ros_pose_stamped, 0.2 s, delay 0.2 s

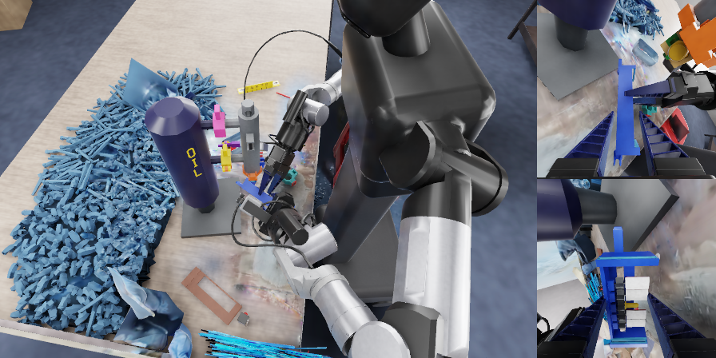R 267 5 71, 54 63 -56, -38 -41 -83, 63. L 257 59 112, 26 -76 -60, -54 -63 56, 42. Camera 278 469 887, -3 -53 -85, -100 5 0
right_pose: {position: {x: 0.2675, y: 0.0052, z: 0.0708}, orientation: {x: -0.825, y: 0.316, z: -0.157, w: 0.442}}
right_gripper: {position: 0.0629}
left_pose: {position: {x: 0.2573, y: 0.0593, z: 0.1119}, orientation: {x: 0.870, y: -0.206, z: 0.238, w: 0.379}}
left_gripper: {position: 0.0423}

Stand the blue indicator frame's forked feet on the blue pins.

right_pose: {position: {x: 0.2678, y: 0.0054, z: 0.0710}, orientation: {x: -0.824, y: 0.316, z: -0.157, w: 0.442}}
right_gripper: {position: 0.0216}
left_pose: {position: {x: 0.2643, y: 0.0490, z: 0.1024}, orientation: {x: 0.870, y: -0.206, z: 0.238, w: 0.379}}
